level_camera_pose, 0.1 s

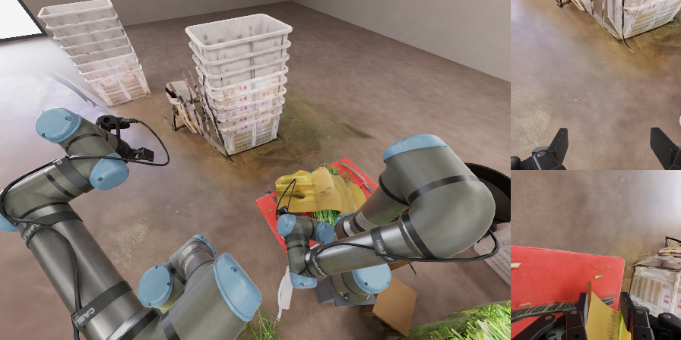R 97 888 416, -42 72 56, -47 -70 55, 40. L -441 515 470, -5 88 48, 100 2 7, 88. Camera 1357, -3 78 62, 100 3 0
R524722354458572556453430555040 L390629367495588548600502507088

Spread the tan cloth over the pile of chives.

R521710350458575551454433559040
